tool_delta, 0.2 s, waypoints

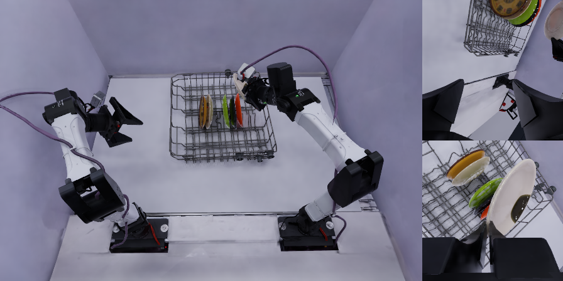R 134 690 573, -57 57 59, 55 -26 79, 5. L -260 694 442, 59 66 47, 58 -74 33, 80. Camera 953, 0 87 50, 100 0 0

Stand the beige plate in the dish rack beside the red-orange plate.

R497549474499522532495 L497500500499498498501
